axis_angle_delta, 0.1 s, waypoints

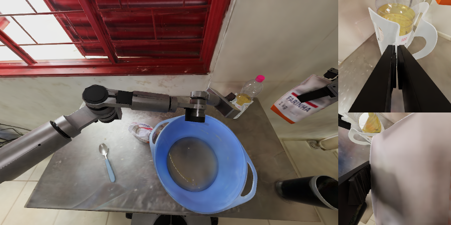R 611 -497 248, 27 19 -94, 56 -83 0, 58. L 645 -273 118, 35 -68 -64, -85 -51 7, 3. Base. Head 3 57. Camera 298 1 579, 54 5 -84, 5 -100 -2

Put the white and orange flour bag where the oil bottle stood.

right position: 0.0 0.0 0.0; rotation: 0.10 -0.76 0.65 0.9; gripper: 1.8
left rotation: 0.72 0.69 0.05 0.6; gripper: 2.6
base: 0.0 0.0 0.0
head: -0.1 -0.2
